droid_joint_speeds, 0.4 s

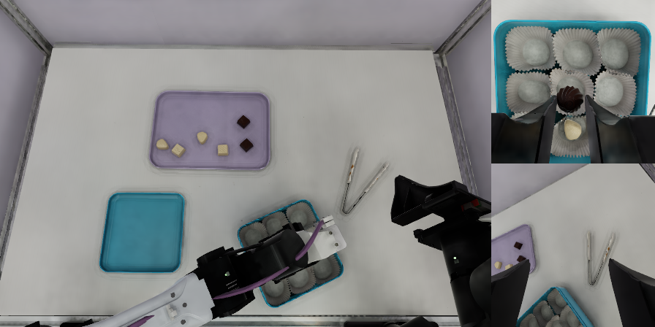R joints 24 42 55 -36 31 34, 254 -266 294, 93 -14 -33, -26 -90 -35, 86. L joints -64 98 59 -7 0 1, 182 -86 84, 29 -64 -71, -91 -41 0, 29. Camera 145 11 760, 32 0 -95, 0 -100 0

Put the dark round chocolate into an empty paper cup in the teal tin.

[0.00, 0.00, 0.00, 0.00, 0.00, 0.00, 0.00, 0.00, 0.13, 0.03, -0.01, 0.00, 0.00, 0.90]
